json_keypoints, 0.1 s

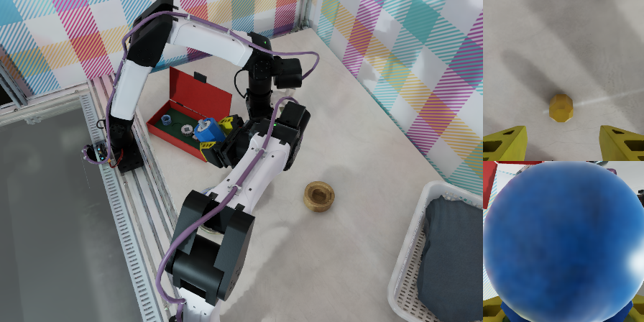R 192 56 230, -52 79 -33, -83 -56 -5, 50. L 371 170 63, 4 -1 -100, -25 -97 0, 47. Camera 46 -413 865, 23 50 -83, 91 -42 0
{"right": {"points": [253.5, -38.7, 269.8, 220.5, 75.7, 232.0, 162.7, 36.4, 228.2]}, "left": {"points": [366.4, 170.8, 182.9, 362.8, 137.3, 63.0, 379.8, 202.0, 63.0]}}

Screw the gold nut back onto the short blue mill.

{"right": {"points": [253.5, -38.8, 269.9, 215.6, 72.4, 231.7, 167.5, 39.6, 228.5]}, "left": {"points": [363.1, 171.4, 181.9, 355.5, 139.3, 61.6, 372.7, 204.9, 62.1]}}
